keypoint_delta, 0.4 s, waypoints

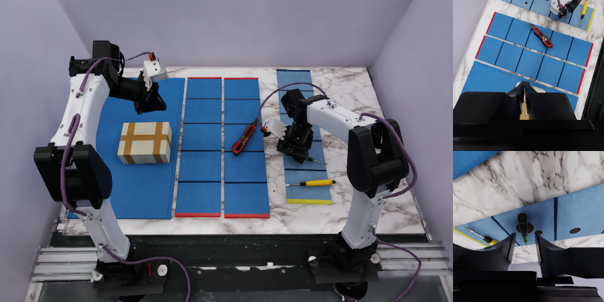R 255 817 454, -1 100 2, 32 -1 95, 45. L -190 636 518, 76 59 27, 34 -1 -94, 0. Camera 851, 0 87 49, 100 0 0

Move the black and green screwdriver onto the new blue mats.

R500512501503498498500501489 L500500500500500500500500500
